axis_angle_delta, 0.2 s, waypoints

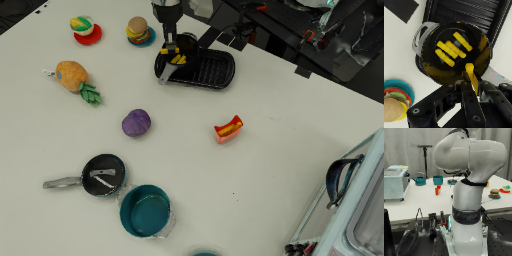R 574 -105 115, 0 -2 -100, 61 79 -1, 10. Camera 890 335 665, -30 -34 -89, -74 68 -1

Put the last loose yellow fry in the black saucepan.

position: -2.5 0.2 -2.0; rotation: 0.35 0.10 -0.93 2.8; gripper: 0.0
